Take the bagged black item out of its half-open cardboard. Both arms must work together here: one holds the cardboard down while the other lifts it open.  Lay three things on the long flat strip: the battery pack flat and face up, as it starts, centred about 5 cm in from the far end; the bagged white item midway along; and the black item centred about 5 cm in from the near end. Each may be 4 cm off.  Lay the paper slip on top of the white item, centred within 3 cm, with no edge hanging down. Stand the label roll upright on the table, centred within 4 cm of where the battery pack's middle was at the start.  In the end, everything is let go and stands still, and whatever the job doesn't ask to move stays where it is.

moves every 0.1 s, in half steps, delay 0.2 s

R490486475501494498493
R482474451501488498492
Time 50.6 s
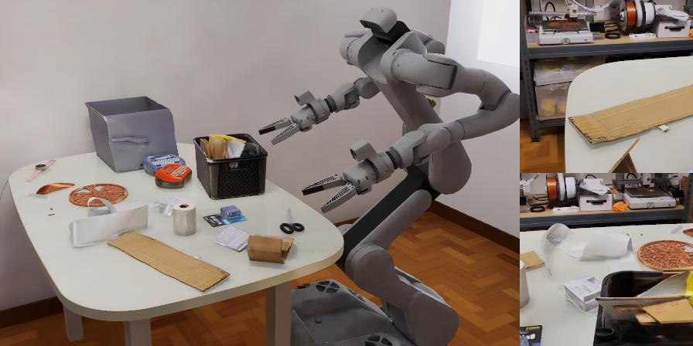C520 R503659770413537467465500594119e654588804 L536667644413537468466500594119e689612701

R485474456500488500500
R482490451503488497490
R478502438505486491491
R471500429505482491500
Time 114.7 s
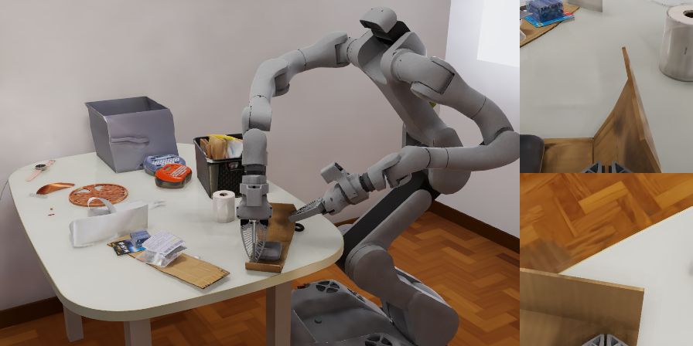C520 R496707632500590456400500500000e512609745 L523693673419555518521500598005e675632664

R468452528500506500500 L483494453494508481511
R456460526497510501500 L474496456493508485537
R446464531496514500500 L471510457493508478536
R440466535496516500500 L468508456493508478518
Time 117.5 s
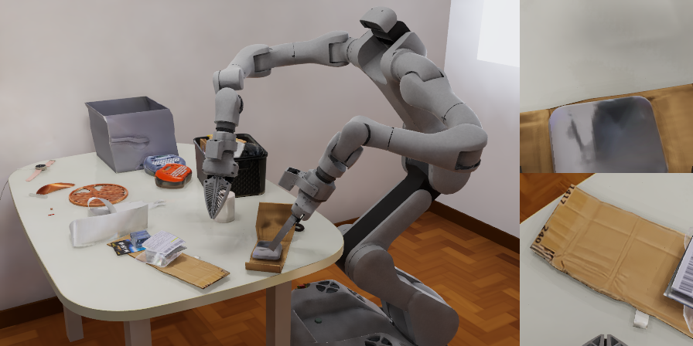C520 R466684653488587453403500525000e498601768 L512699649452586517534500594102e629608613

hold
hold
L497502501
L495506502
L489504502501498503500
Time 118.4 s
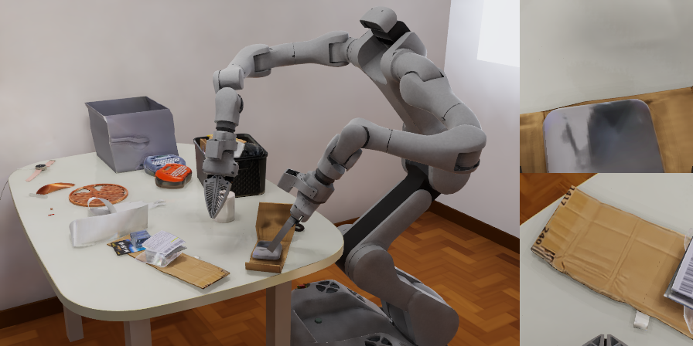C520 R466683653487587453403500525000e498601767 L512701650452586518533499594102e628609613

L488502498498498499500
L485502499
L489502502e488498498
L489502500e491492496
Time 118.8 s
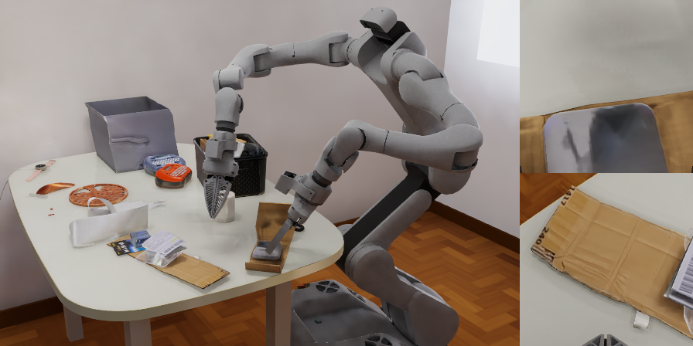C520 R466683653487587453403500525000e498601767 L510703650452586517532500595102e626608613

L486500497499498502500
L487502500
L490504505
L489502502
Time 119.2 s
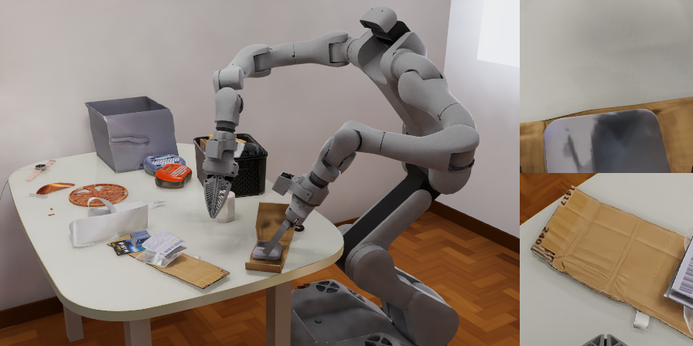C520 R466683653487587453403500525000e498601767 L508704651452586516532500595102e624609612

L488502498
L491504496497498501500e491494496
L491506496e491492496
L486500497
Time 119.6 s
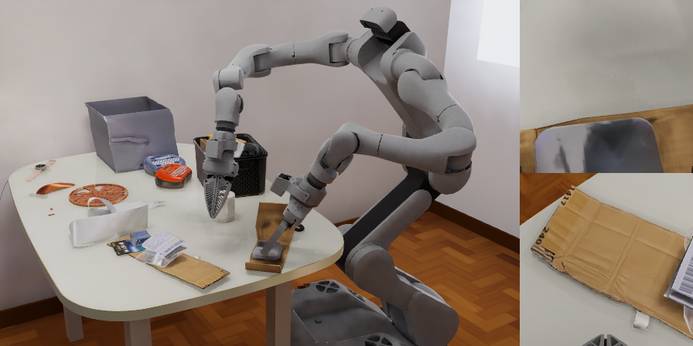C520 R466683653487587453403500525000e498601767 L507705652452586517531499595102e622610613

L486500497
L487502500499498502500
L489504500
L491506501
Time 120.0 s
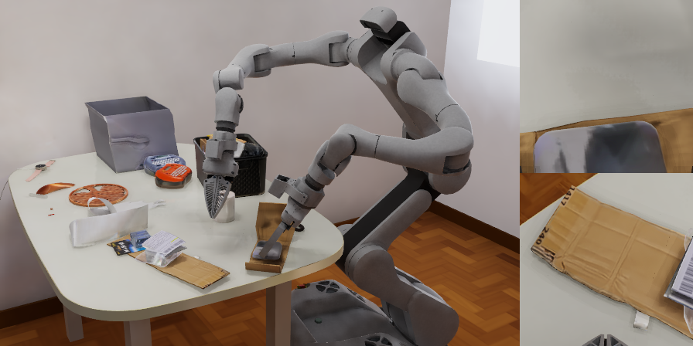C520 R466683653487587453403500525000e498601767 L505706652451586516530500595102e620610612

L490506498e488496498
L490506498e486494497
L484498496499498502500
L487500500
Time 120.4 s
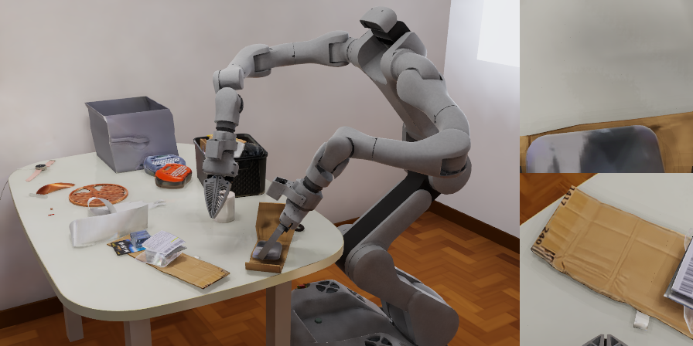C520 R466683653487587453403500525000e498601767 L504708653451586516530500595102e619612612

L490504505
L493504502
L495502496
L499504497e493490495
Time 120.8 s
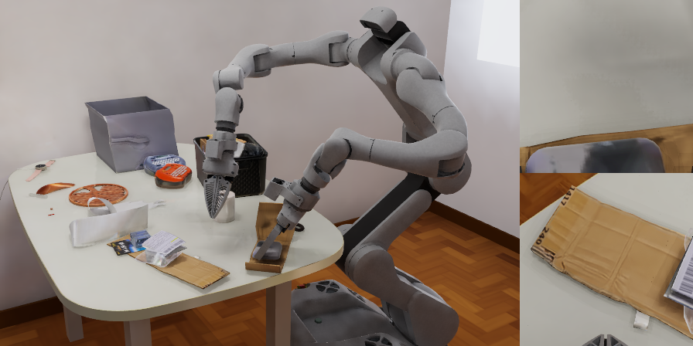C520 R466683653487587453403500525000e498601767 L502709654451586516529499596102e617612612

L499504497e493488495
L494498493
L497502497
L499504497
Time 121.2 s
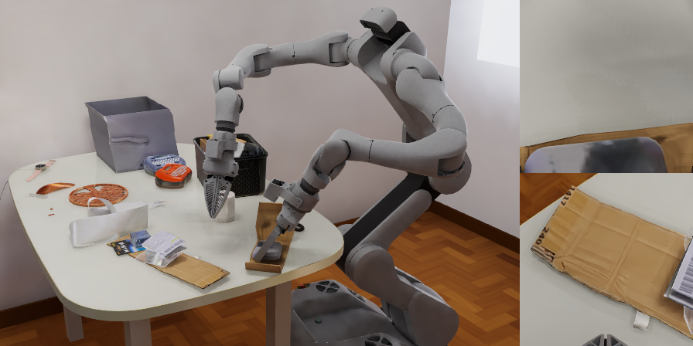C520 R466683653487587453403500525000e498601767 L502710654451586515529500596102e616611612

L497504497
L499506497
L500500500
hold
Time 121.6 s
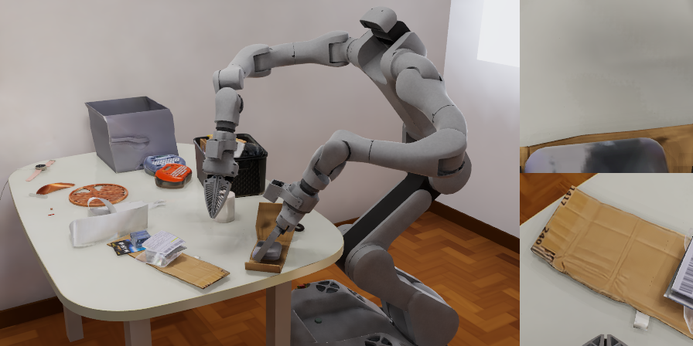C520 R466683653487587453403500525000e498601767 L501710654450585515529500596102e616611612

hold
hold
L502500501500500500460
L502498501500500500460
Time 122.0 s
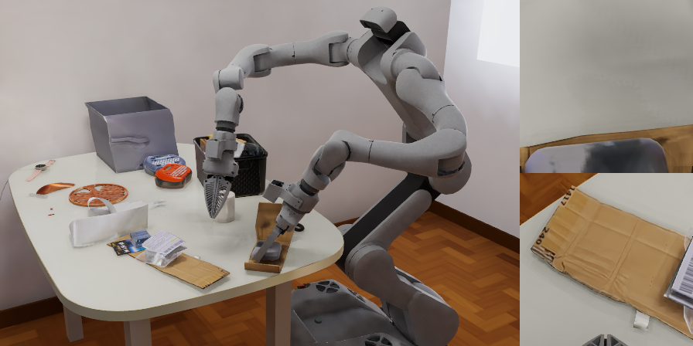C520 R466683653487587453403500525000e498601767 L501710653450585515529500596102e616611612

L505482504501500498479
L504462501501500498482
L497448497499500502482
L496448494499500502482
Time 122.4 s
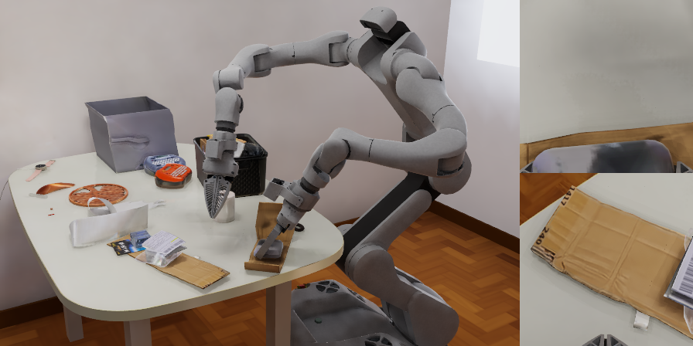C520 R466683653487587453403500525000e498601767 L502708654451586516529499596080e616611612

L500470496
L498488495
L498496499
L496496499
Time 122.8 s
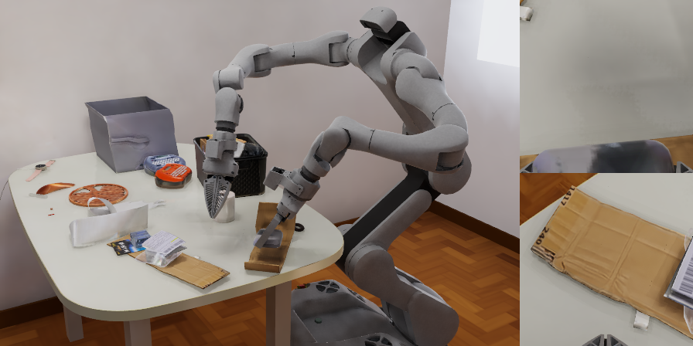C520 R466683653487587453403500525000e498601767 L502701654451586516529499596080e617608611

L496496499
hold
hold
hold
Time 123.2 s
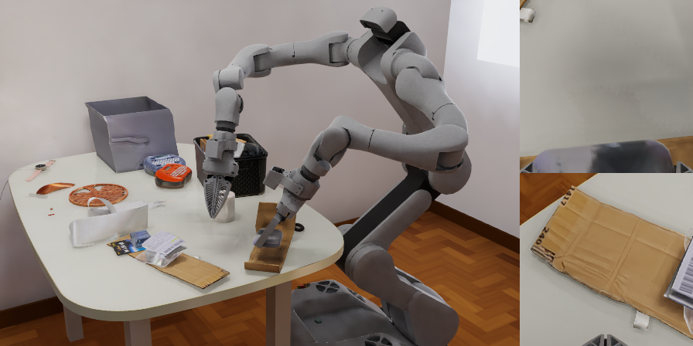C520 R466683653487587453403500525000e498601767 L502700653451586515529499596080e616608611

L477478481498490499490
L455456460498480499490
L439454451499478502490e457496495
L439464451499478502490e457484495
L436462444499478504490
L453472465499486504490
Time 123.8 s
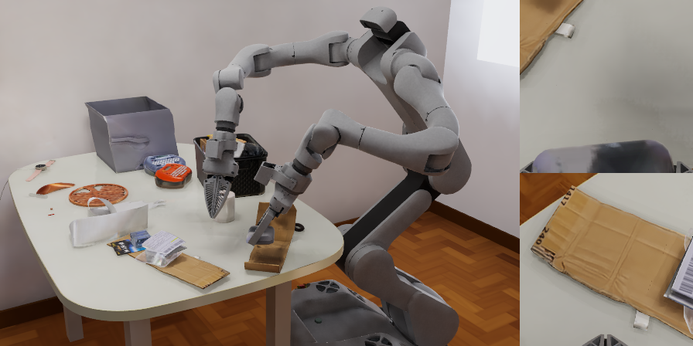C520 R466683653487587453403500525000e498601767 L495695647451587509517499599080e610610611

L460486470499486502490
L453494461500482500490e463484497
L443490453499480502490e454478498
L452474458498484506490
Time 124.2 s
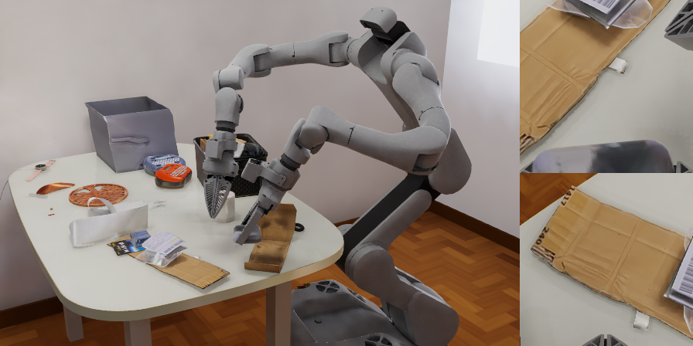C520 R466683653487587453403500525000e498601767 L486692639450586503505500600080e603609611

L455486466501486503490
L449500459502482501490
L441498452499480502490e451490505
L460498470499486502490e468480501
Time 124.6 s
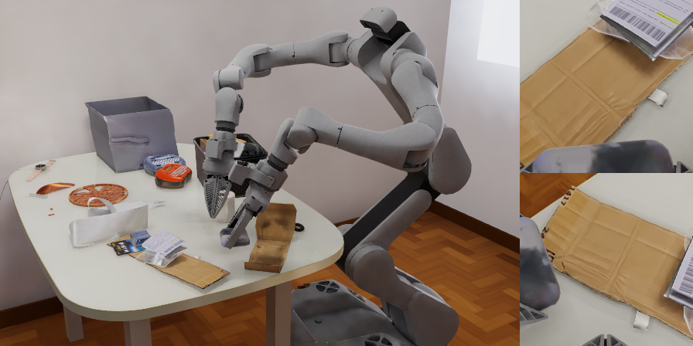C520 R466683653487587453403500525000e498601767 L477690631449586496493500600080e596607611

L454494463499486502490
L449508453499482502490
L442514450499478502490
L464510471499486502490
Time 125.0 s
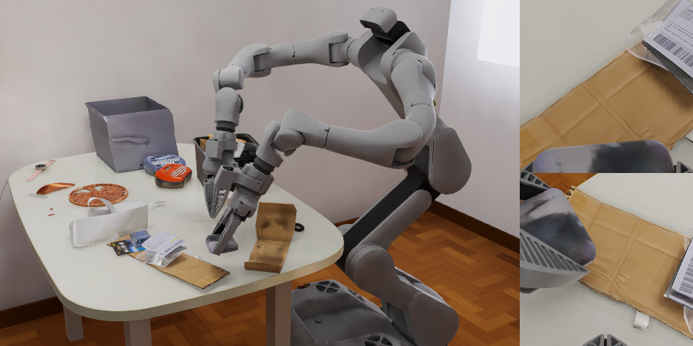C520 R466683653487587453403500525000e498601767 L468692623450586491482500598080e588606612

L476524485499492502490
L483542483500494500490e482506508
L487546489500494500490
L484530485499494502490
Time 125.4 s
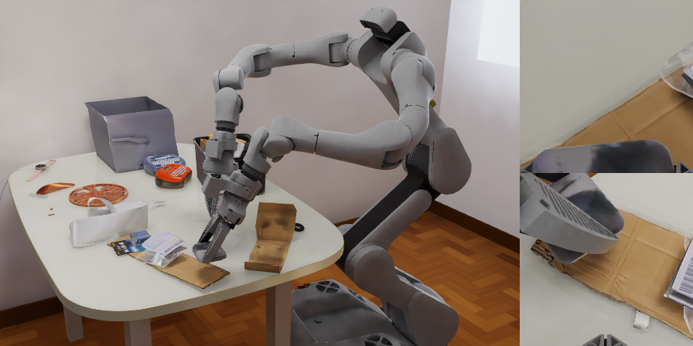C520 R466683653487587453403500525000e498601767 L462696618451586486474500596080e582607615

L488528491500494500490
L496518494
L497514497
L498518493
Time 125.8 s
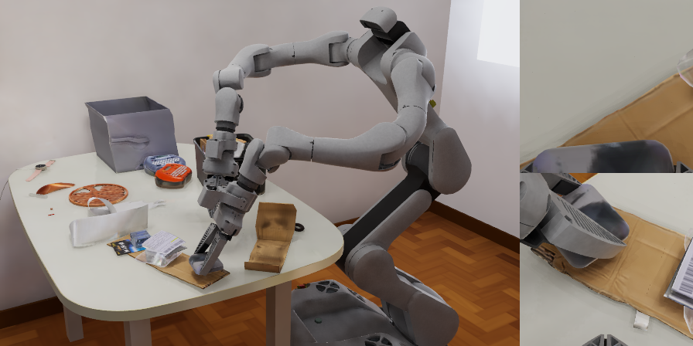C520 R466683653487587453403500525000e498601767 L459702616451586485470500595080e580609616

L499520497
L499516497
L499516497
L500516496
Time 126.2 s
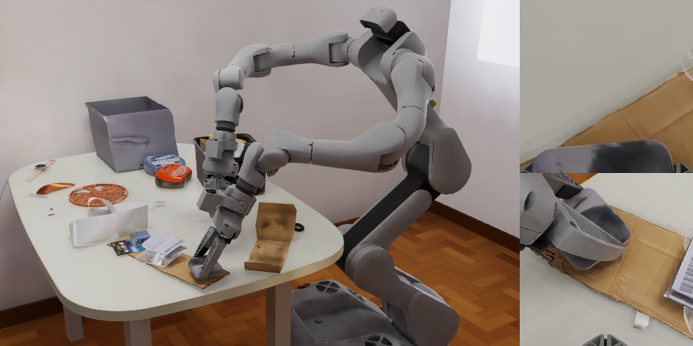C520 R466683653487587453403500525000e498601767 L459705616451586485470500595080e579610617

L501516498
L501514498
L501510498499498502518
L500506496499498502518
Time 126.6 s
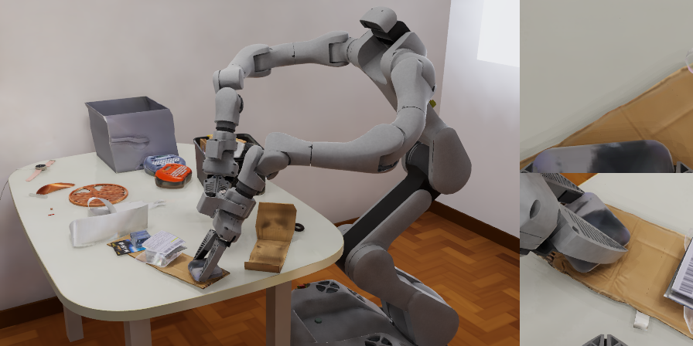C520 R466683653487587453403500525000e498601767 L459707615451586485470500595080e579610617

L501504496498500499514
L500500494
L500500494
L502504494
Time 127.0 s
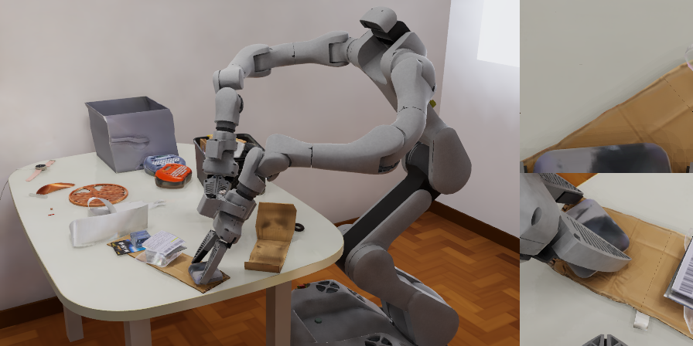C520 R466683653487587453403500525000e498601767 L459708616451586485469499595096e579611617

L501504496
hold
hold
hold
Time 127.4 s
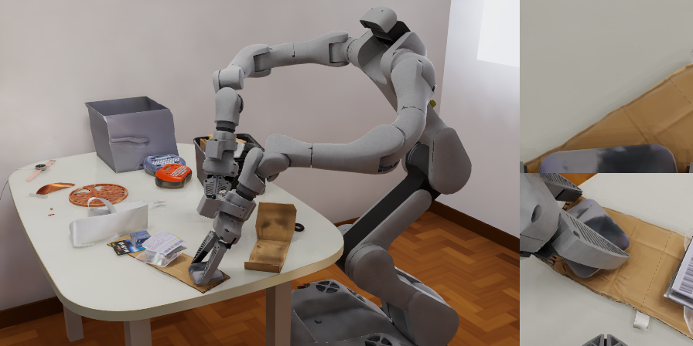C520 R466683653487587453403500525000e498601767 L459708615451586484469500595096e579611617

hold
L511478504
L521458508
L523446507
L526444505
L518438503
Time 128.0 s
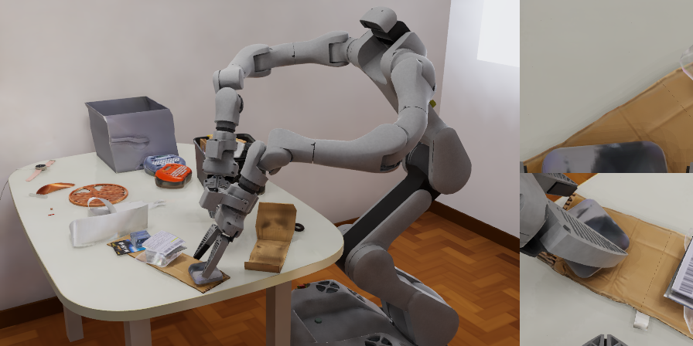C520 R466683653487587453403500525000e498601767 L461702616451586484469500595096e581609616

L513434500
L505430498
L501430498
L499456497
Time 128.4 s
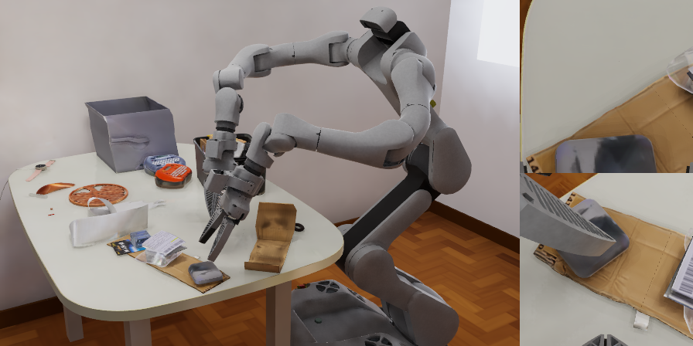C520 R466683653487587453403500525000e498601767 L464690617452586484469500595096e584606614

L497480497e502480494
L500496500e502484494
L496490499
L497494501
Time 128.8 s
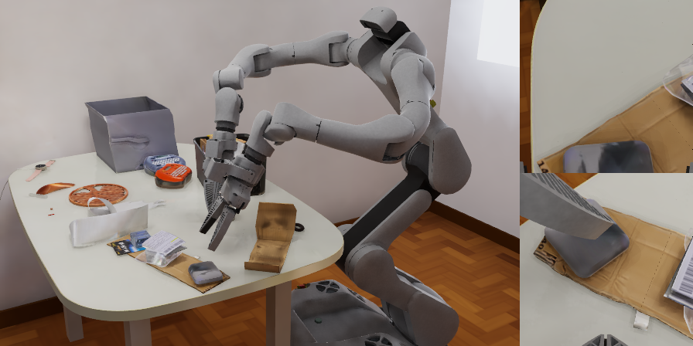C520 R466683653487587453403500525000e498601767 L465684617452586484470501595096e584602613

L499498504
hold
hold
hold
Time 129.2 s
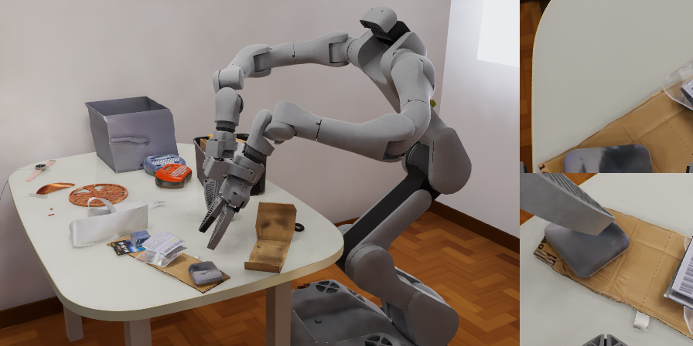C520 R466683653487587453403500525000e498601768 L464683617451586484470501595096e584601612

hold
R500494523498504499525
R499488547498510499525
R497490565500514500540
R499494566500514500540
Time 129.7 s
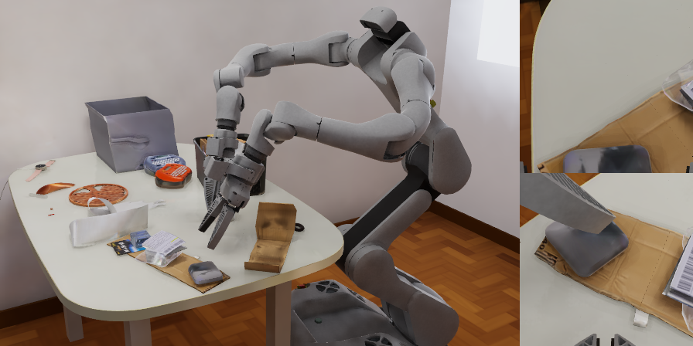C520 R466681655486587452404500527014e497601771 L464683617451586484469500595096e584601612

R500496558501512498528
R499500532501506498511
R498498523500504500540
R501496526498506499540
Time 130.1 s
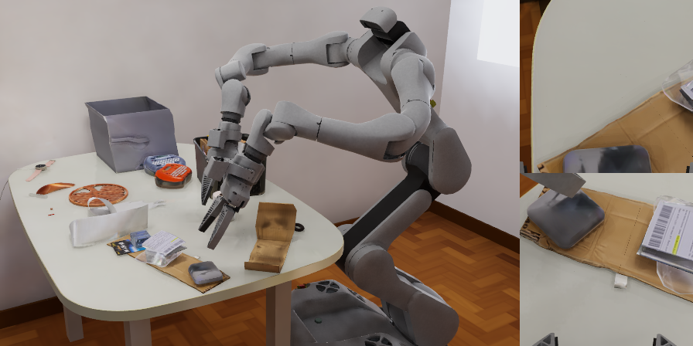C520 R466679666483587453406500535059e496602782 L464683617451586484469500595096e584601612

R501496526498506499521
R500498522500506500505
R500498517
R500500513498504499500
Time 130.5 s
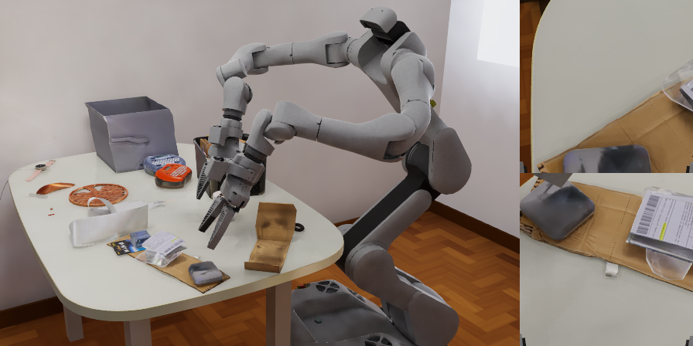C520 R466678671481587454408500538097e496602787 L464683617451586484469500595096e584601612

R500500511
R502500511
R500500511500504500500
R500500511
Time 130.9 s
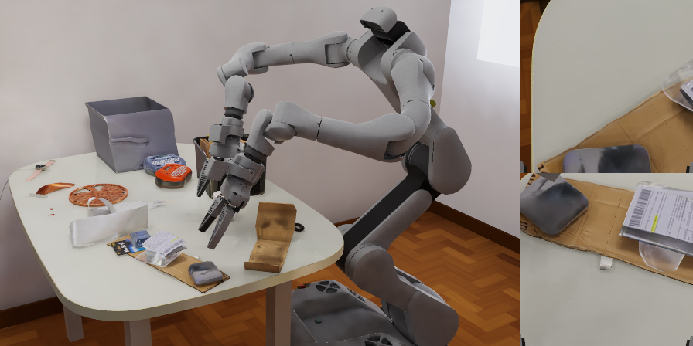C520 R466678674480586454408500540098e496603789 L464683617451586484469500595096e584601612

R502500507
hold
hold
hold
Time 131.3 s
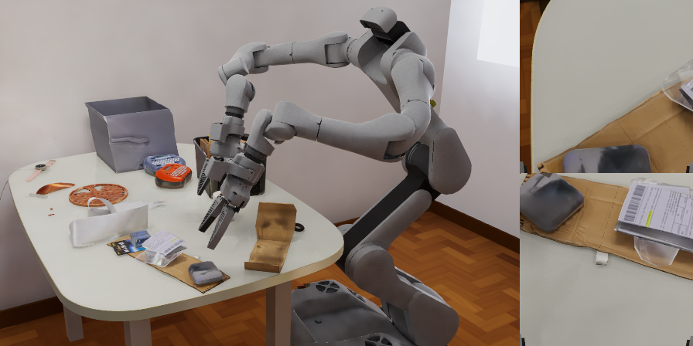C520 R466677676479586454409499541098e496603791 L464683617451586484469500595096e584601612

hold
hold
hold
hold
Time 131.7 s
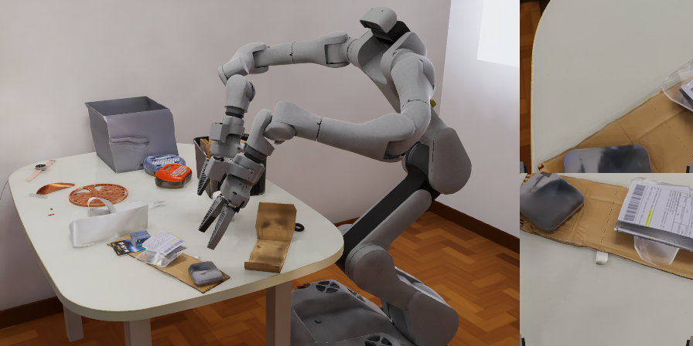C520 R466678676479586454409500541098e496603791 L464683617451586484469500595096e584601612

hold
hold
hold
hold
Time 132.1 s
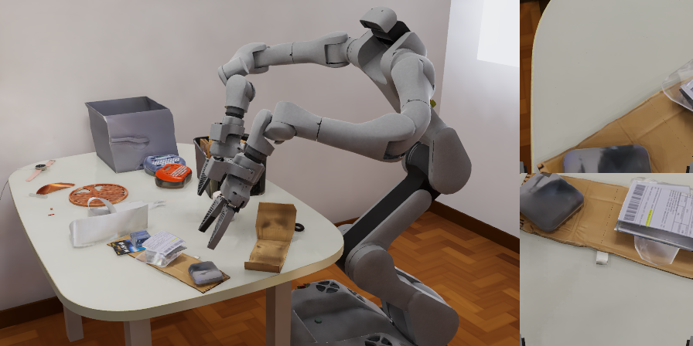C520 R466678676479586454409500541098e496603791 L464683617451586484469500595096e584601612

hold
hold
hold
hold
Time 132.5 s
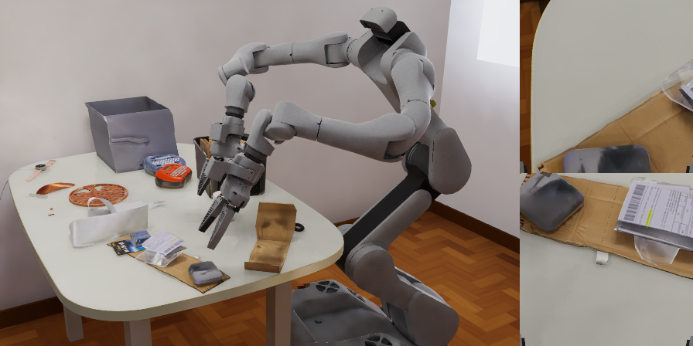C520 R466678676479586454409500541098e496603791 L464683617451586484469500595096e584601612

done
